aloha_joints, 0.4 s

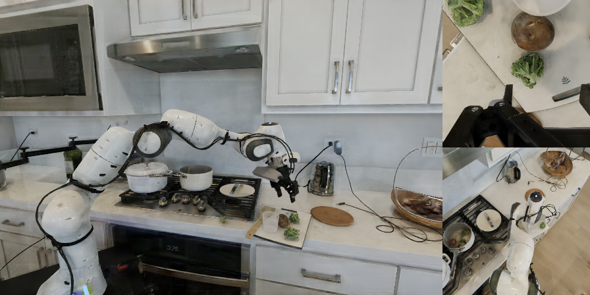R joints -11 37 -8 -72 7 126 -19, 775 -226 126, 27 -6 -96, 5 100 -5, 70. Camera 54 -817 515, 54 83 -18, 84 -55 -1
[-0.192, 0.654, -0.139, -1.258, 0.122, 2.198, -0.329, 0.80]

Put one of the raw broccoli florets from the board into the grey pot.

[-0.223, 0.807, -0.132, -1.035, 0.151, 2.127, -0.276, 0.81]
